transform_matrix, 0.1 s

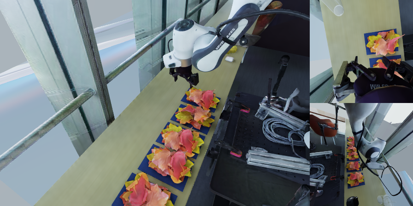R 592 -93 116, 1 -28 -96, -99 13 -5, 90. Camera 345 637 682, 37 -64 -68, -87 -50 0
matrix: -0.140 -0.990 0.007 0.592 -0.951 0.132 -0.278 -0.093 0.274 -0.046 -0.961 0.116; gripper: 0.090

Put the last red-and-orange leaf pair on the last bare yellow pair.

matrix: -0.125 -0.992 -0.017 0.618 -0.959 0.125 -0.254 -0.085 0.254 -0.015 -0.967 0.131
